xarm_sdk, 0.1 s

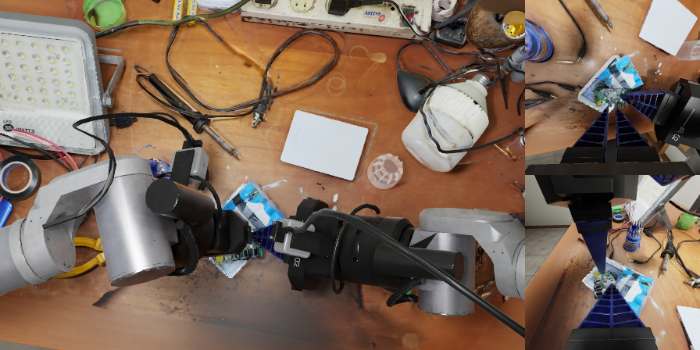R 256 49 45, -1 87 -50, 100 1 0, 0. L 240 81 67, 7 -30 -95, 21 -93 31, 14. Camera 182 24 1011, 17 3 -99, 15 -99 0
right.set_servo_cartesian([255.5, 48.7, 44.7, -179.7, -60.3, 90.2])
right.set_gripper_position(0)
left.set_servo_cartesian([239.9, 80.8, 67.5, 162.0, -0.2, 12.6])
left.set_gripper_position(112)

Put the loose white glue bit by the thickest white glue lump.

right.set_servo_cartesian([256.8, 47.1, 41.8, -179.7, -60.1, 89.8])
left.set_servo_cartesian([239.5, 77.8, 59.5, 162.0, -0.1, 12.7])
left.set_gripper_position(101)
